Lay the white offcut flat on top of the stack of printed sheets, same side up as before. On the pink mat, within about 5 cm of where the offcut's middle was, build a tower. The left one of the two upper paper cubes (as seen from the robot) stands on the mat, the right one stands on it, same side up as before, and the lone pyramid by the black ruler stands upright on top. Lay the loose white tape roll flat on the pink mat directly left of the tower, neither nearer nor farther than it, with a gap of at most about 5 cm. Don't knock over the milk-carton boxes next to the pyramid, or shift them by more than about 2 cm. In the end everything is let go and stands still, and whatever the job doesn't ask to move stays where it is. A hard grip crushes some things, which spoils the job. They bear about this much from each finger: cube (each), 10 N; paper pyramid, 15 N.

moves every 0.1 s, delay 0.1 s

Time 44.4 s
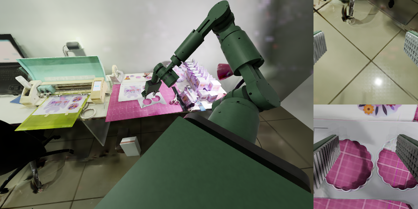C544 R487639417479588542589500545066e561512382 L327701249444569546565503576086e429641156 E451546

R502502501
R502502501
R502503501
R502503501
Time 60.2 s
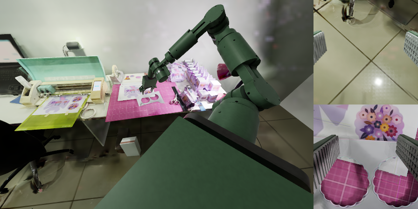C544 R482638427480589542591500542066e559515383 L327701249444569546565503576086e429641156 E451546

R504508491
R504508491500501500500
R503506494
R501506497
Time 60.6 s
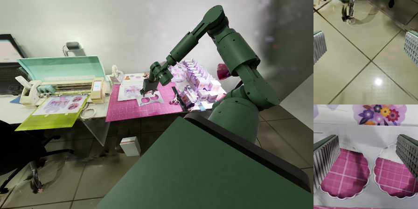C544 R484641423481588542591500540066e558515384 L327701249444569546565503576086e429641156 E451546

R500507499
R498505502
R496501505
R496500505
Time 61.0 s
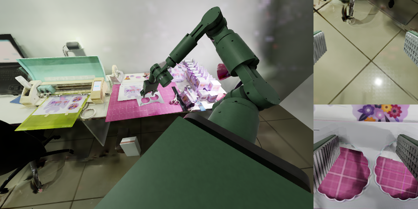C544 R483642424481589543592500540066e557516384 L327701249444569546565503576086e429641156 E451546

R497500504
R497500503
R496500503
R497500503
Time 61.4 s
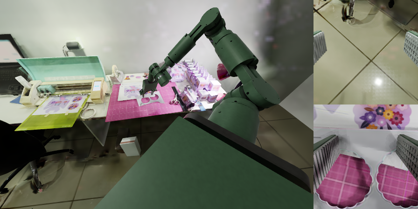C544 R482642426481589543592500540066e556517384 L327701249444569546565503576086e429641156 E451546

R498501503
R498501503
R497500502
R497500502
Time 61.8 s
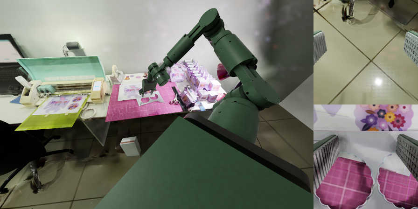C544 R481642427481589542592500540066e555517384 L327701249444569546565503576086e429641156 E451546

R498500502
R499500502
hold
R499500501
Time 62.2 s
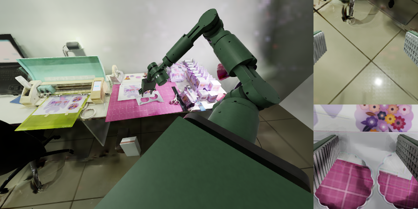C544 R480642428481588543592500540066e555517384 L327701249444569546565503576086e429641156 E451546

R498500502
R498500502
R498500501
R498500501
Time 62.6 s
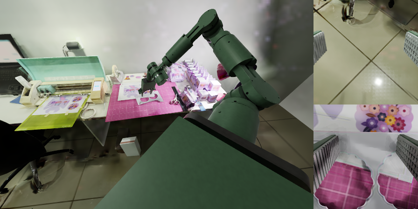C544 R479642429481589543592500540066e554518384 L327701249444569546565503576086e429641156 E451546

R498501502
R499501502
R499500501
hold
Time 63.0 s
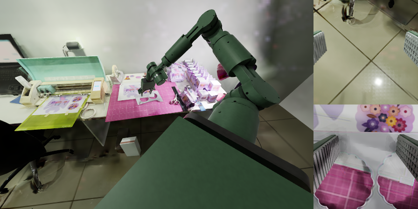C544 R479642429481588543592500540066e554518385 L327701249444569546565503576086e429641156 E451546

hold
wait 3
R497497496
R494494492501501500500
R493492490
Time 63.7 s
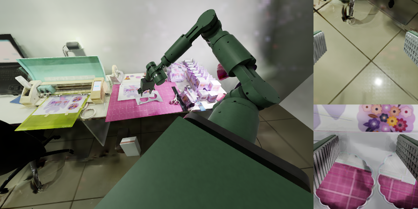C544 R478641428481588543592500540066e553517384 L327701249444569546565503576086e429641156 E451546

R493492490
R493492491501501501500
R495495495
R494499494
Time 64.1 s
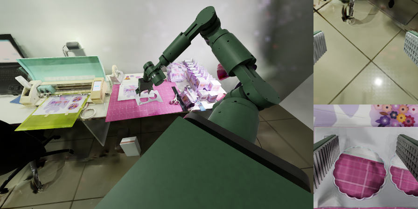C544 R475638424481588544592500539066e550515382 L327701249444569546565503576086e429641156 E451546

R492500491500501500500
R490500490
R490500490501501500500
R491500491
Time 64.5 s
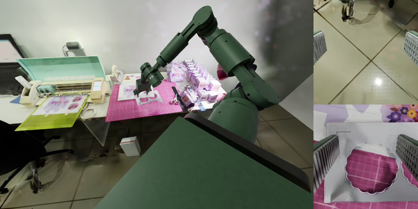C544 R472638421482588545592500538066e547515381 L327701249444569546565503576086e429641156 E451546

R492500492501501501500
R493500493
R496500495
R496501495
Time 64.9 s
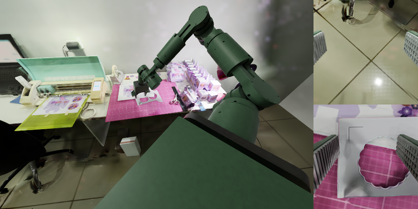C544 R469638417481587546593500537066e543515379 L327701249444569546565503576086e429641156 E451546

R495501495
R495501495501501500500
R496502496
R496502496
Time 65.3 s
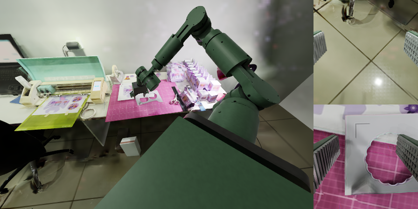C544 R467639416482586547593500537066e541515378 L327701249444569546565503576086e429641156 E451546

R496501497
R497501497
R498501497
R497501497500501501500
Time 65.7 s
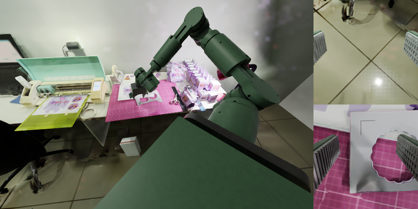C544 R466639414482586547593500537066e539516378 L327701249444569546565503576086e429641156 E451546

R497500498
R498500498
R498501498
R499501498
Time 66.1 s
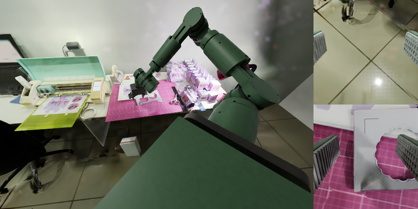C544 R464640413482586547593500536066e538516377 L327701249444569546565503576086e429641156 E451546

R499500499
R499501500
R500502500
R500502500
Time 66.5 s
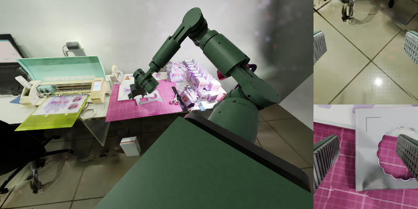C544 R464640413482586547593500536066e537516377 L327701249444569546565503576086e429641156 E451546

R500502500
R500503500
R500503500
R500502500
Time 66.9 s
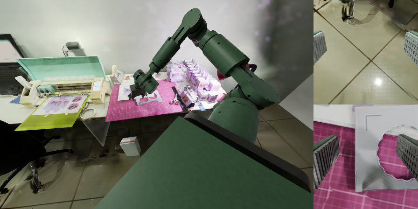C544 R464641413482586547593500536066e537517377 L327701249444569546565503576086e429641156 E451546

R500502500
hold
hold
hold
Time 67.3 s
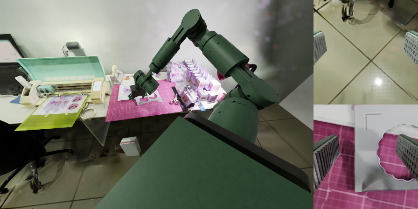C544 R464642413482586547593500536066e537517377 L327701249444569546565503576086e429641156 E451546

hold
R500500499501501500478
R500499498501500500478
R499499497500500500485
hold
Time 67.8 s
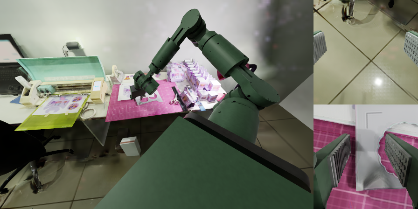C544 R464642412482586548593500535041e536517377 L327701249444569546565503576086e429641156 E451546

R500500500500500500505
hold
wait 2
R500500500500500500495
R500500500500500500495
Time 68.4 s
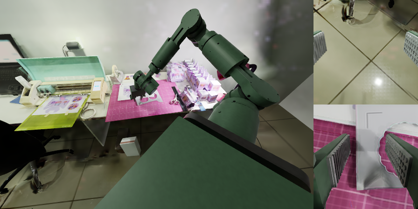C544 R464642412482586548594500535042e536517377 L327701249444569546565503576086e429641156 E451546

R500500500500500500495
R500500500500500500495
R500500500500500500495
R500500500500500500495
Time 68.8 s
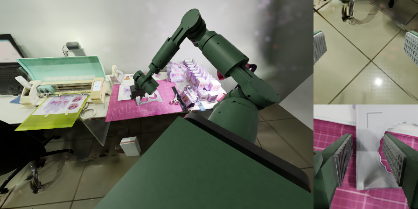C544 R464642412482586548594500535033e536517377 L327701249444569546565503576086e429641156 E451546

R500500500500500500495
R500500500500500500495
R500500500500500500495
R500500500500500500495
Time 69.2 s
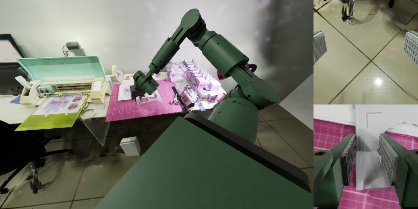C544 R464642412482586548594500535026e536517377 L327701249444569546565503576086e429641156 E451546

R500500500500500500495
R500500500500500500495
R500500500500500500495
R500500500500500500495
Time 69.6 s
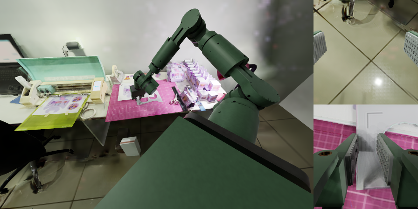C544 R464642412482586548594500535021e536517377 L327701249444569546565503576086e429641156 E451546

R500500500500500500495
R500500500500500500509
hold
hold
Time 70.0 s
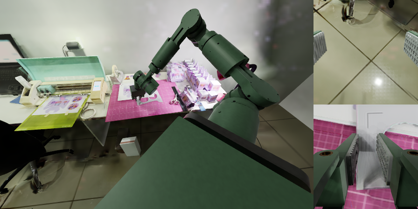C544 R464642412482586548594500535021e536517377 L327701249444569546565503576086e429641156 E451546

hold
R500497500500500500506
R500495501
R499494501499500499500
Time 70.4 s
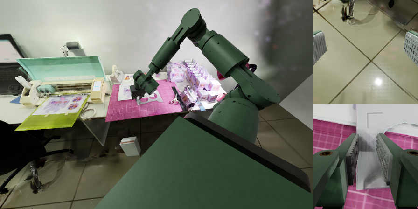C544 R464641412482586548594500535021e536516377 L327701249444569546565503576086e429641156 E451546

R500493501
R499496501
hold
hold
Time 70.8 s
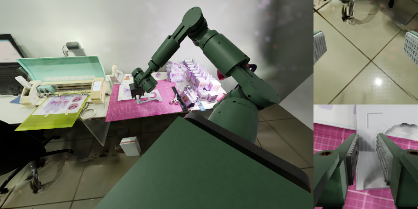C544 R464639413483587547594500535021e537516377 L327701249444569546565503576086e429641156 E451546

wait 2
R498499503498500500500
R495497506497500499500
R493498509
R491499510
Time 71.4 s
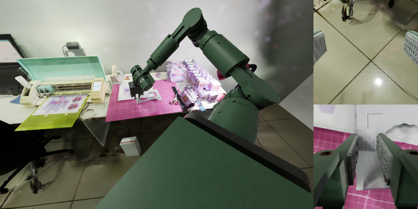C544 R463638414483588545594500535019e537516378 L327701249444569546565503576086e429641156 E451546

R493500508499501500493
R493500508499502500495
R491500510500502500495
R500500500
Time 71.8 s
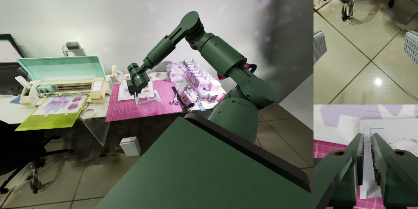C544 R459638418484588544594500533009e535519378 L327701249444569546565503576086e429641156 E451546

R500500500
R497499504
hold
hold
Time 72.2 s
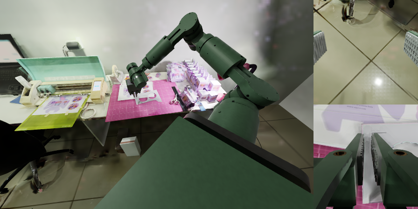C544 R458638419484588544594500533009e535519378 L327701249444569546565503576086e429641156 E451546

hold
R506500497497500499540
R511501494495500498540
R512501494494500498533
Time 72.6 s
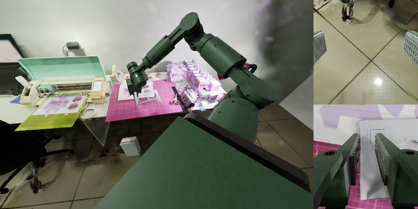C544 R461638418486590541594500533037e537519379 L327701249444569546565503576086e429641156 E451546

R512500494494500498514
R512500494494500498500
R509500496496500499500
R510500496496500499511
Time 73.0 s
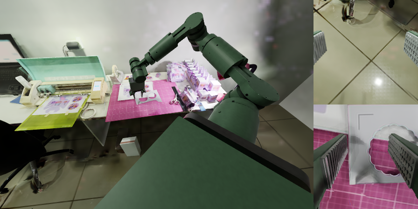C544 R466638415488593534594500533049e541519382 L327701249444569546565503576086e429641156 E451546

R512501494494500498511
R512501494494500498509
R512500494494500498500
R512500493494500498500
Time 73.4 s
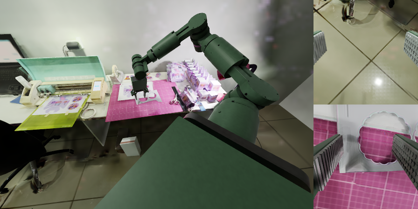C544 R470639413491596526594500534058e544520383 L327701249444569546565503576086e429641156 E451546

R509501495495500499500
R509501496495500499511
R512500495495500498511
R513500494494500498508
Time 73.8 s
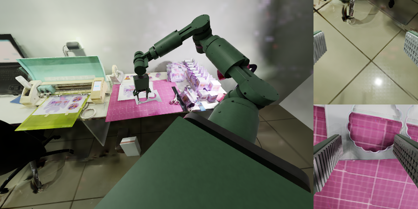C544 R476639410494598517594500534066e548521386 L327701249444569546565503576086e429641156 E451546

R512501493494500498500
R512501494494500498500
R509500496495500498500
R509501496496500498510
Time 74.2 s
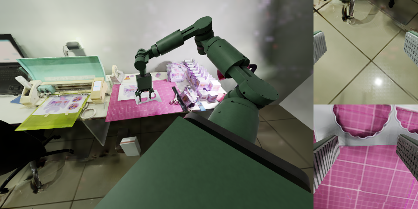C544 R481639408497600509594500535067e551523387 L327701249444569546565503576086e429641156 E451546

R511502494495500498510
R512502493494500498508
R512503494494500498500
R512503494494500498500
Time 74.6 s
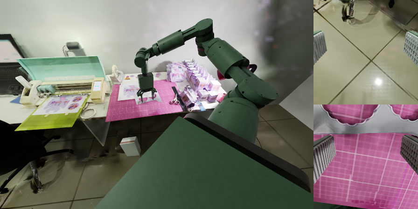C544 R486640405500600500594500535075e553525389 L327701249444569546565503576086e429641156 E451546

R508501496496500499500
R503506499
R502512499
R502509499e495500499
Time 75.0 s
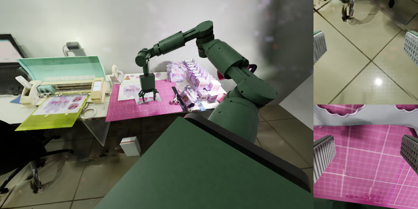C544 R488642404501600497593500536075e554526390 L327701249444569546565503576086e429641156 E451546

R501508500e494499498
R500510501
R500508500
R499503501
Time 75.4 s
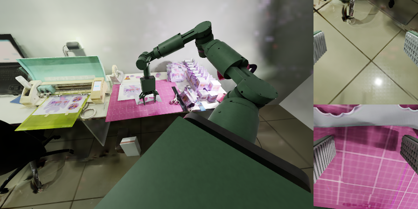C544 R488646404501600497594500535075e552527389 L327701249444569546565503576086e429641156 E451546

R497500503
R496500504
R496500504
R496499504
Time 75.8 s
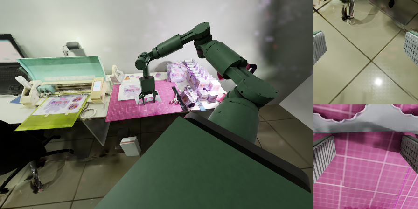C544 R487646405501600497594500535075e551527390 L327701249444569546565503576086e429641156 E451546

R496499505
R496499504
R497499503
R497499503
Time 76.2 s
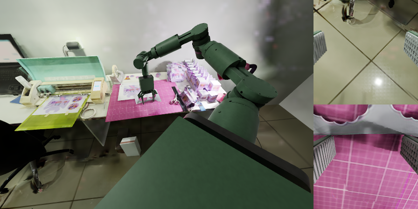C544 R485646407501600497594500535075e550528390 L327701249444569546565503576086e429641156 E451546

R497499504
R497499503
R497499502e493498497
R498500502e493498497
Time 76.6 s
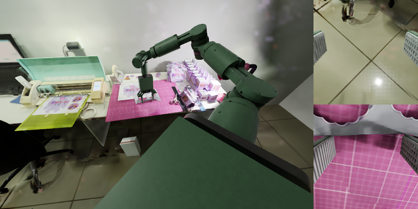C544 R484645408501600497594500535075e548529389 L327701249444569546565503576086e429641156 E451546

R498499503
R498500503
R498500502
R498500502
